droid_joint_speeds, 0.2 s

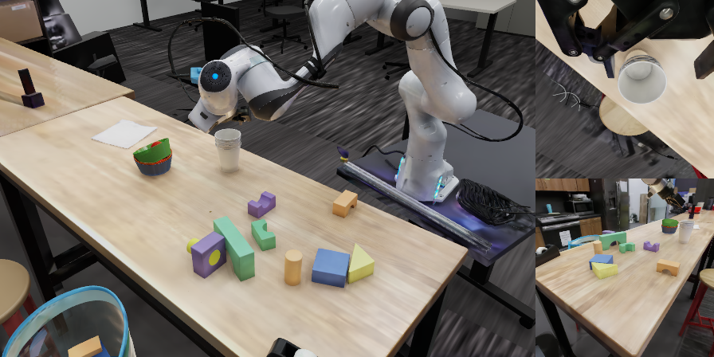R joints -11 22 -5 -94 -43 96 -59, 524 -333 183, -44 -61 -67, 82 -58 -1, 89. Camera 1161 683 745, -52 -67 -53, -79 62 0

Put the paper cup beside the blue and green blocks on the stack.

[0.00, 0.01, 0.00, 0.01, 0.01, -0.03, -0.01, 0.00]
